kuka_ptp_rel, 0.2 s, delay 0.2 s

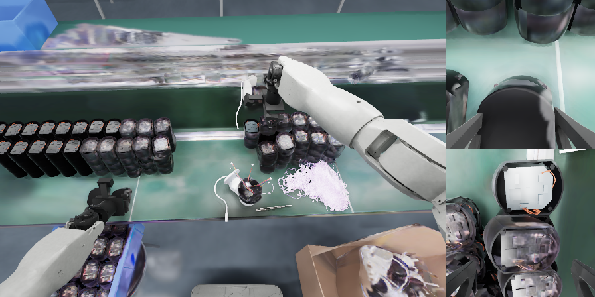R joints -58 -19 66 50 26 -26 79, 740 -113 170, 1 2 -100, 100 3 1, 89. L joints -21 52 -13 -94 57 18 -13, 459 462 26, 68 1 -73, 3 -100 1, 61. Torso joints -88. Base. Head 0 58. Camera 160 60 834, 54 1 -84, 0 -100 -1

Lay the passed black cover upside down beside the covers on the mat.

R: PTP_REL {A1 0.00, A2 0.03, A3 0.00, A4 -0.21, A5 0.00, A6 0.00, A7 0.00}
R: GRIP(90.0)
L: PTP_REL {A1 -0.11, A2 -0.24, A3 0.38, A4 -0.10, A5 -0.60, A6 -0.23, A7 0.39}
L: GRIP(40.1)
